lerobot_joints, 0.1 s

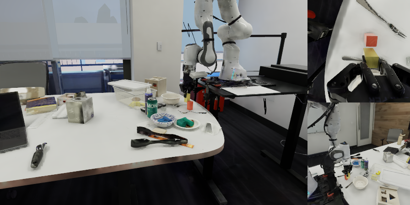R joints 20 30 -1 -156 24 186 61, 353 71 92, 1 -3 -100, 92 39 0, 29. Camera 854 1323 476, -20 -93 -31, -98 21 0
{"j1.pos": 19.5, "j2.pos": 30.4, "j3.pos": -0.9, "j4.pos": -155.7, "j5.pos": 23.6, "j6.pos": 186.0, "j7.pos": 61.1, "grip.pos": 33}

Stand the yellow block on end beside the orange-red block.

{"j1.pos": 15.9, "j2.pos": 36.5, "j3.pos": 2.2, "j4.pos": -152.5, "j5.pos": 23.1, "j6.pos": 189.5, "j7.pos": 61.3, "grip.pos": 0}
